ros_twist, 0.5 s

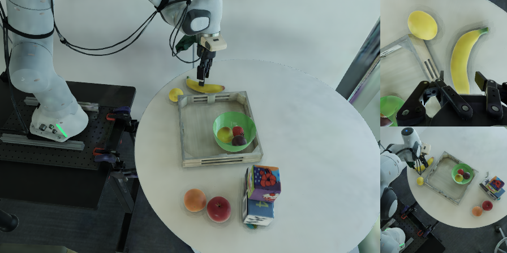R 519 225 63, -3 -21 -98, 21 95 -21, 65. Camera 558 -606 872, -7 58 -81, 99 11 0

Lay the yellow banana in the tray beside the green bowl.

twist: {linear: {x: 0.000, y: -0.001, z: 0.000}, angular: {x: 0.00, y: 0.00, z: 0.00}}
gripper: {position: 0.064}
